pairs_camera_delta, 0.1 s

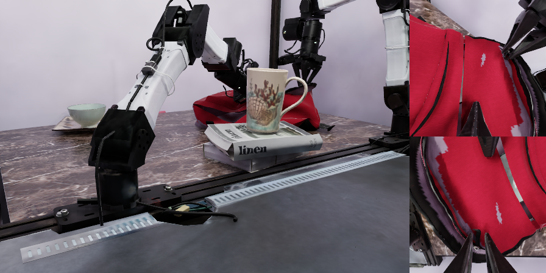R 321 -172 1181, -14 99 9, -42 -14 90, 22. L 188 -120 1145, 74 37 56, 67 -33 -66, 0. Camera 269, -1 -97 -25

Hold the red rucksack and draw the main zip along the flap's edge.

R: position x=+1 y=+7 z=+2 rotation rx=-0.8 ry=+1.5 rz=+0.9 grip=-1 | L: position x=+0 y=+11 z=+1 rotation rx=-1.2 ry=-0.3 rz=+0.8
